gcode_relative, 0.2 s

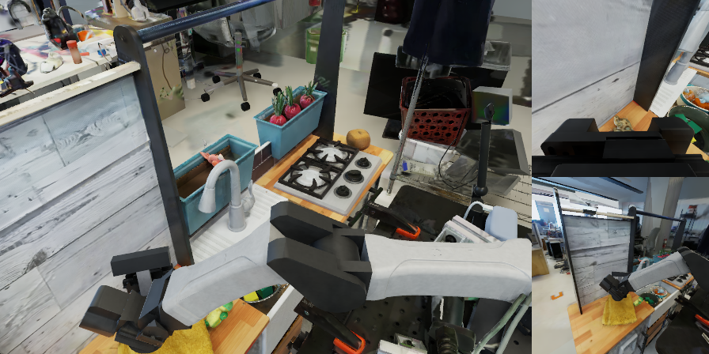R 563 216 133, 69 -58 -43, -64 -77 2, 28. Camera 132 436 777, 47 -63 -61, -80 -60 0

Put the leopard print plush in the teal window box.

G91 G1 X-3.9 Y-1.9 Z17.0 A-0.4 B0.2 C0.0 S0.0
